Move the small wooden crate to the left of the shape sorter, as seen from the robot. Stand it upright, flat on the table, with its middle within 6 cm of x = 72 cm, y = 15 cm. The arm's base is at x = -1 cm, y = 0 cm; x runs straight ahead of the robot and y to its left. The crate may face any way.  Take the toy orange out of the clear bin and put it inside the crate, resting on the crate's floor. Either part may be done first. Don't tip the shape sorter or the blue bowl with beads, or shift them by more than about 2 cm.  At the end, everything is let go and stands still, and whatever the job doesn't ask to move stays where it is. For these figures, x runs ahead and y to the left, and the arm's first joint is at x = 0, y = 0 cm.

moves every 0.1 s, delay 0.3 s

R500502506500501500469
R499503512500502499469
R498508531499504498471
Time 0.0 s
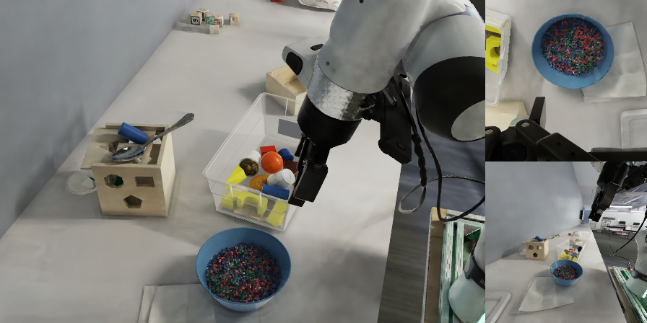C542 R522646398477596514483510402088e656589401

R497512548498507497481
R495516566498509495491
R493519577498509494500
R492521581498509494500
R491522582498509494500
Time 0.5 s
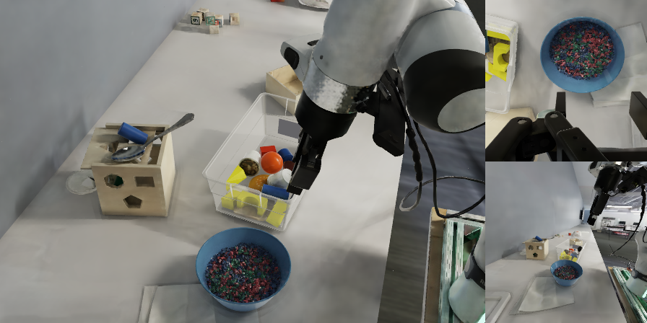C542 R522648405480597513478508403056e655589401

R491522582498509494500
R491521581498509494500
R490519581498509494500
R488517582498509494500
R487519582498509493500
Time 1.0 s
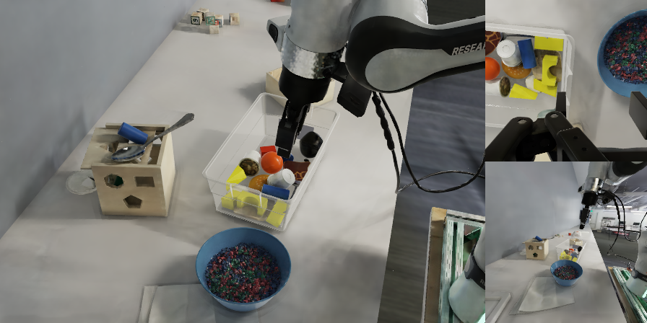C542 R522657435489599511465506407056e646585403

R487521582498510493500
R487530578498510493500
R487538575498509493500
R489550565499506495500
R490559557499503496500
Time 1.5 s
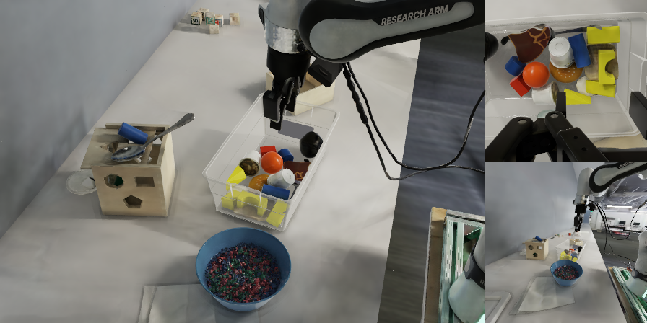C542 R521667466499600507450506413056e629582411

R493561542
R495559532
R497549521
R499541514
R501528510
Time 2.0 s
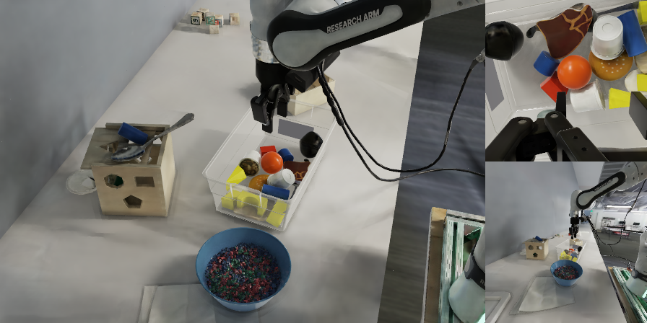C542 R519687483504600504445506417056e614582420

R502518509502498501500
R502508508502498501500
R502502508
R502499508
R502499507
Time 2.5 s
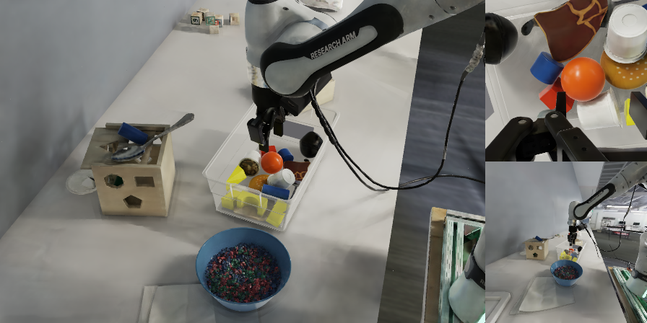C542 R518701486505600504445506417056e606584425

R503499507
R503499507
R503499506
R502499504
R501499501
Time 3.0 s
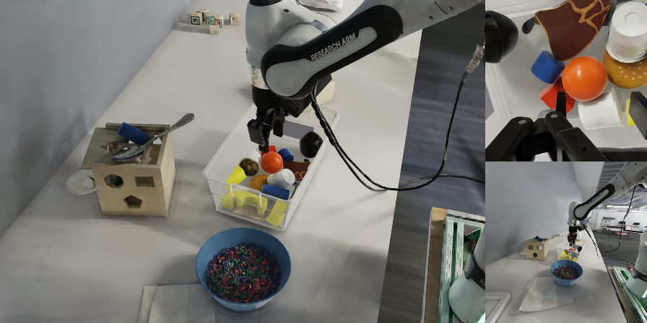C542 R518701487504600505445506417056e606584425

hold
hold
hold
hold
hold
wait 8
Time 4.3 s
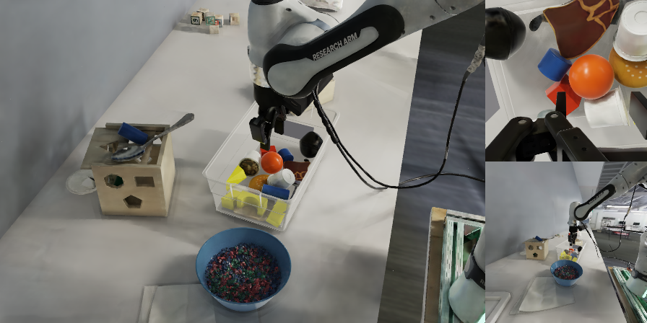C542 R519701488504600506446507416056e606584425

R500506499500501500500
R499512498500502500500
R499520498500504500500
R499527499500505500500
R498531500500505500500
R497533502500504499500
R497532503500504499500
R496530504500503499500
R497526505500503500500
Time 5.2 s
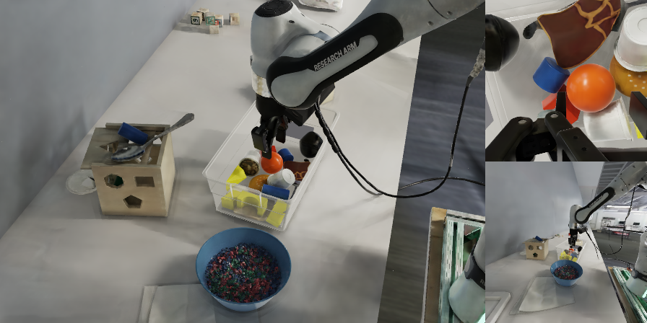C542 R520708487503600506445507417056e605585426

R497522505500503500500
R498517505500503500500
R498512505500503500500
R498509506500504500500
R498506506500504499500
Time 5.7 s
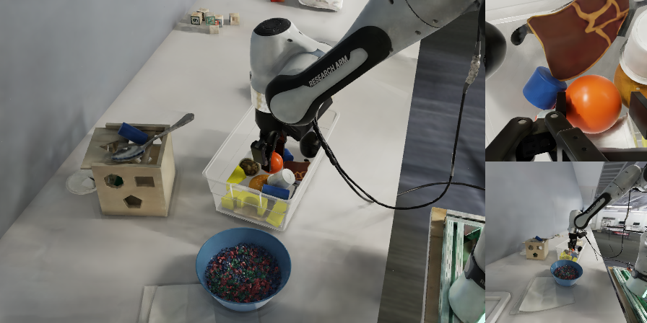C542 R520716486504600505445506417056e601586429

R499506505500504499500
R498505505500503499500
R498505505500503499500
R498505506
R498503506
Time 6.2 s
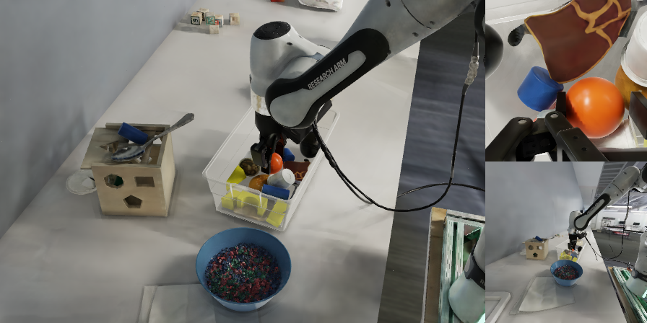C542 R520717486504600505445506417056e600586429

R497501505
R497500504
R498499502
hold
hold
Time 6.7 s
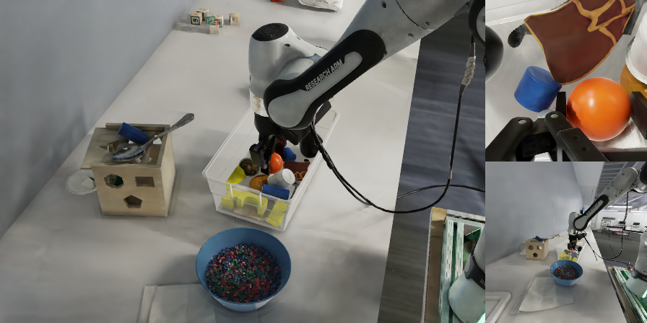C542 R519719488504600505443507418056e599587430

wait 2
R501499499
R501499499
R501499499
R501499499
R501499499
R501499499500500500460
R501500499500500500460
R501500499500500500460
R501500499500500500460
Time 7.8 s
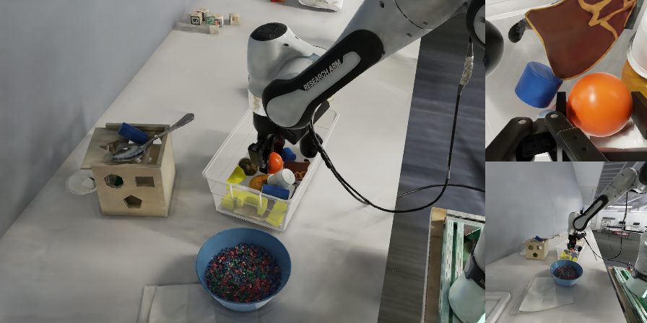C542 R519719488504600505443507418053e598587430

R501500499500500500460
R501500499500500500460
R501493498
R501486498
R501470498
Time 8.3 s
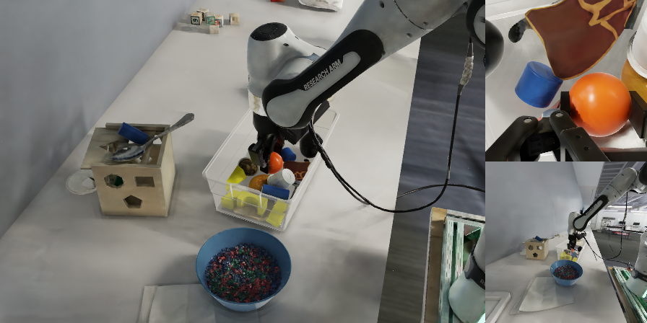C542 R519719488504600505443507418050e599587430

R500456497
R501438502500503501490
R503426506499506501490
R507424519499508501490
R511426532498509502490
R516442549497510502490
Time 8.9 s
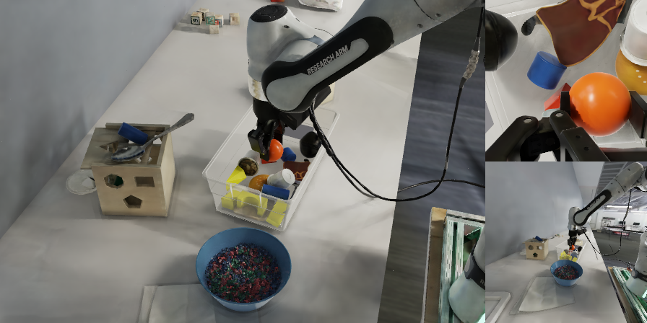C542 R519707489504600506442507419050e603585428

R518457560496510502490
R518477569495509502490
R516490573495507502490
R513500577495507502490
R510505578495506502490
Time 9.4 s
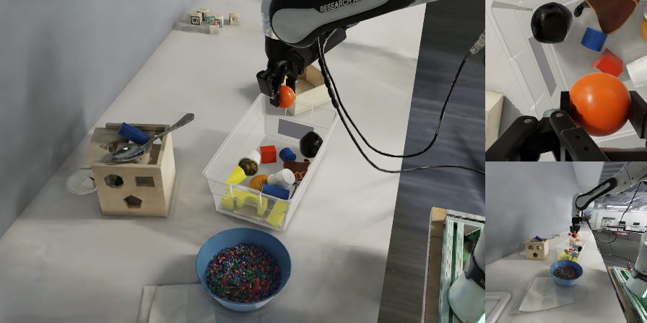C542 R527681508503600506430507429050e610584427

R509507580495506502490
R508506581495506502490
R508511581495506502490
R507515580495506502490
R504527571496503502490
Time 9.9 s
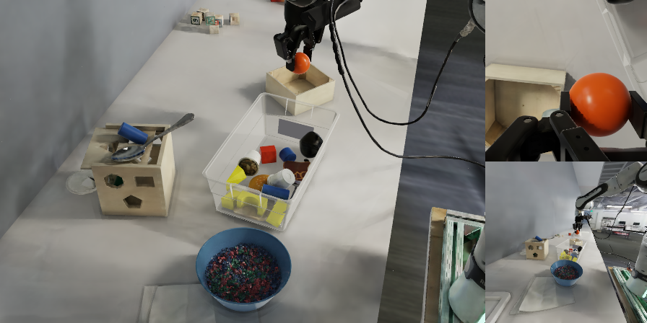C542 R537680537502600504421504439050e603588438

R501536562497501502490
R497540546497498502490
R494539535497497502490
R491530524498497503490
R489521518499497503490
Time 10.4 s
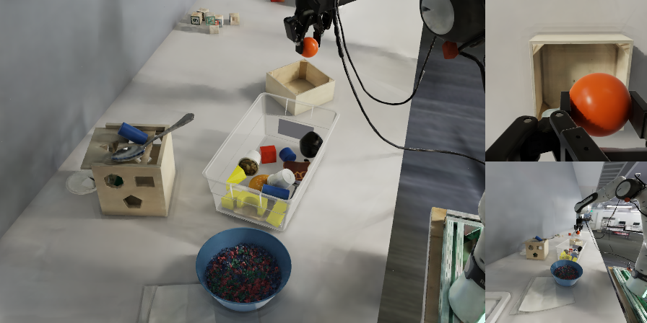C542 R544688561502600501416503446050e595597453

R489511513500497504490
R489505510501497504490
R489502508501497504490
R490501508501497504490
R490502507500497504490
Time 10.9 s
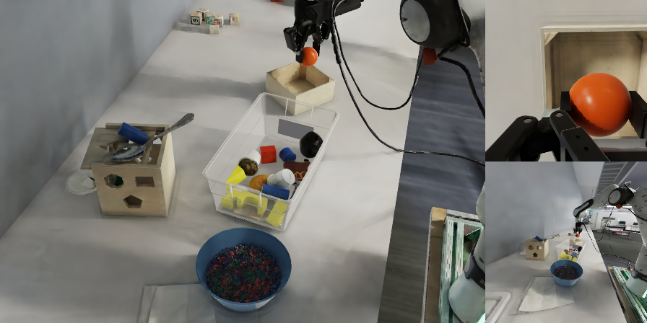C542 R545696565504600499416503446050e592603459

R491503507500497504490
R493503506500497503490
R495503505
R497502503
R498501501
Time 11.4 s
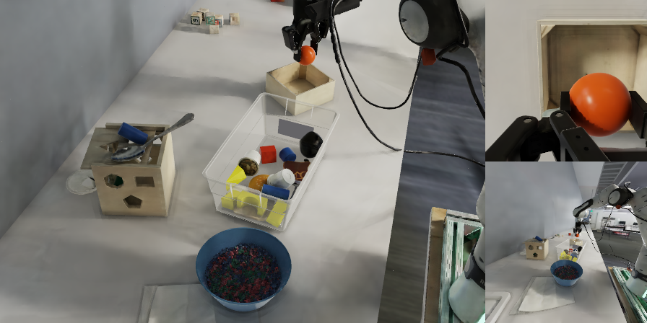C542 R543696566501600500417501444050e591604460

hold
hold
hold
hold
hold
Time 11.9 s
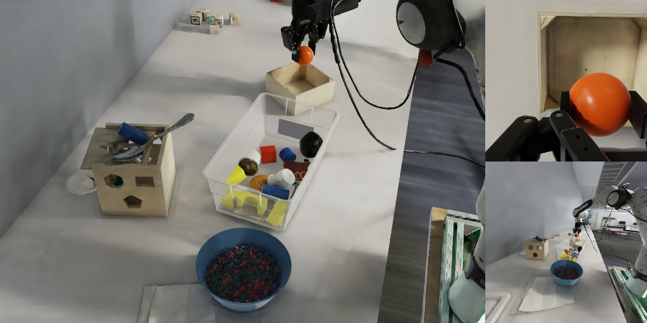C542 R542697567500600500418500443050e591605461

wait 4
R501505498
R500511497500501500490
R500525495500502500490
R500537493500503500490
R501544493500503500490
R501546494500503500490
R501541495
R501535496
R501528497
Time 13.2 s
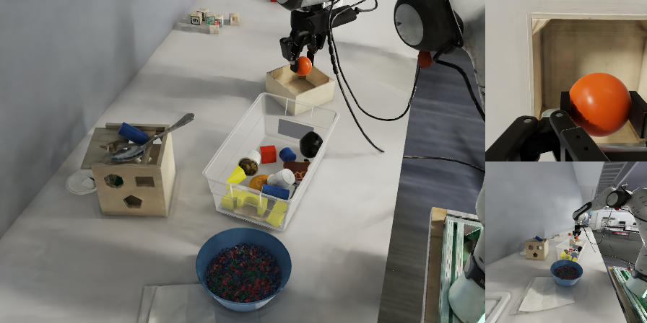C542 R542708566500600500418500443050e590607462

R501522497
R501516498
R501512498
R501507498
R501505498
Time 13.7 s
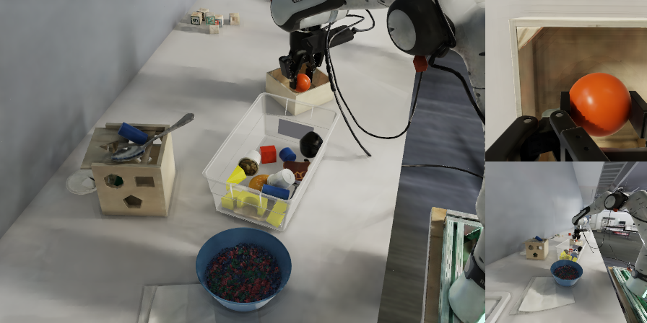C542 R542718566500600499417500444050e588609464

R501504497500502500514
R501504497500502500513
R501504497500502500513
R501504497500502500506
R501496498
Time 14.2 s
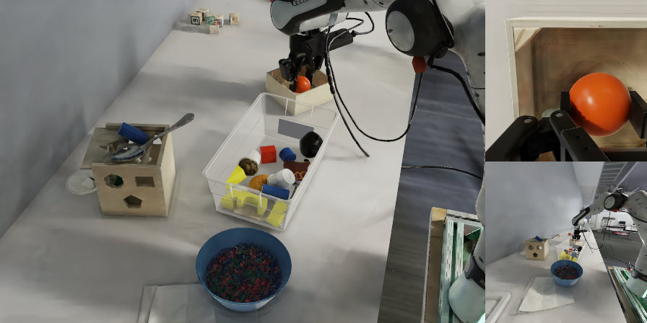C542 R542719566500600500417500444053e588610464

R501488498
R500470498
R501454498
R495447493
R491447488
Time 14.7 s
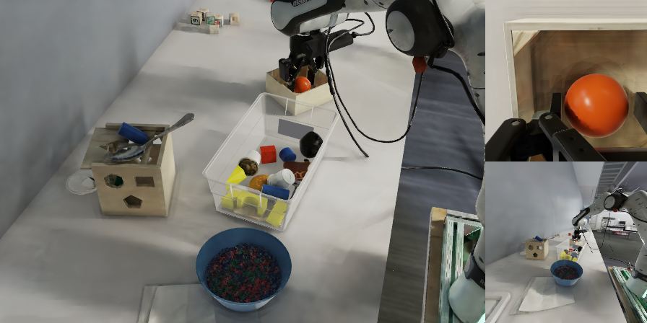C542 R542719566500600500417499445063e588609464

R482462480499500497472
R473478474499500496472
R472491473499500496475
R475498475499500495485
R486499481499500495495
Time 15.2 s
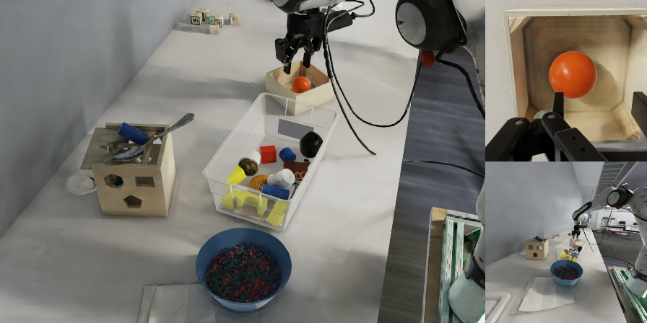C542 R537704564496600501416497445055e590605460

R495498487499500495500
R502498492499501496500
R506498495499501496500
R507498495499500496500
R507498495499500496500
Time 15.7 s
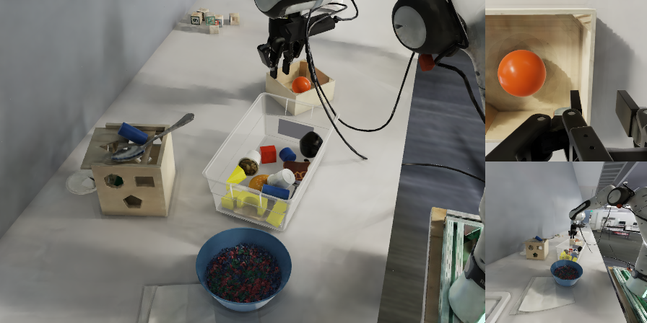C542 R526703557496600501416497445035e587604458

R507498495499500496500
R507498495499500496500
R506497496499500496500
R504497497
R501496499
R500496500
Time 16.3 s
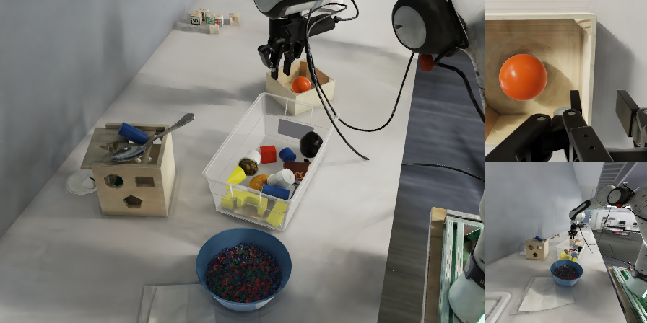C542 R527704557498600500416498445035e587604458

R500497501
R500498502
hold
hold
hold
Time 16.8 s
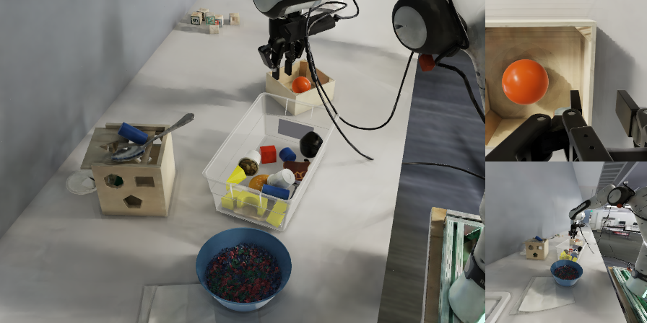C542 R528703556500600499416500445035e587604457

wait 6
R500508501
R500514501
R500526501500501500500
R499536501
R498538502
R498536502502501502500
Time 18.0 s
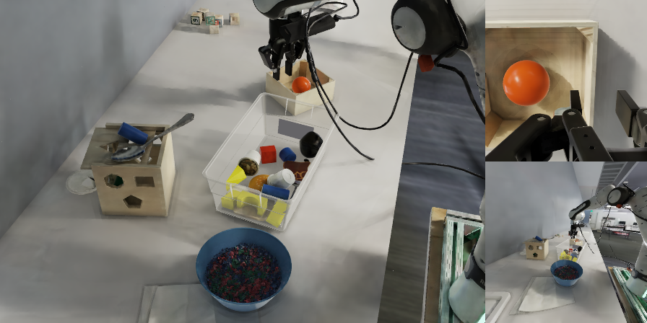C542 R528704556501600499416500445035e587605458

R497527501502501503500
R496518500502501503500
R496510499502501504466
R495505499501501504466
R496503498501501504469
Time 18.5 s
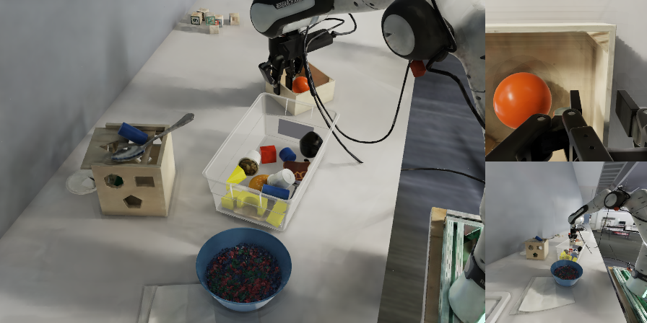C542 R529716556503600499416502445035e584608460

R496503498501501504479
R496503498501501504488
R496503498501501504495
R497503498501501503495
R498503497500500502495
